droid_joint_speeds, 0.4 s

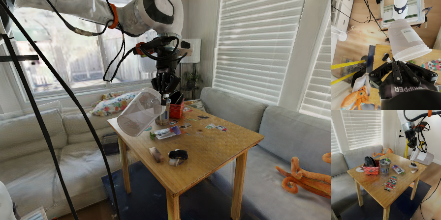R joints 18 6 -18 -90 -11 75 3, 489 -53 203, -36 -20 -91, 2 97 -23, 5. Camera 133 -437 385, 64 67 -38, 72 -70 -3

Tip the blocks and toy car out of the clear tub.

[0.09, -0.44, 0.18, -0.52, -0.07, 0.66, 0.62, 1.00]
